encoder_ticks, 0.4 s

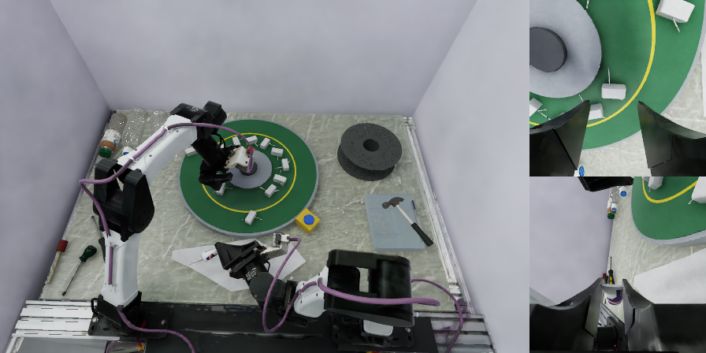R joints 80 102 25 69 48 75, 169 71 115, 84 53 -9, 12 -35 -93, 26. L joints -23 125 113 -74 24 76, 381 101 101, -11 -40 -91, -98 18 4, 63. Camera -104 -44 867, 54 2 -84, 3 -100 0
2963,3211,2333,2833,2594,2904,26,1785,3470,3330,1201,2326,2912,63

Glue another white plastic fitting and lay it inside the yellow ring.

2963,3211,2333,2833,2594,2904,20,1688,3363,3198,1245,2348,3009,64
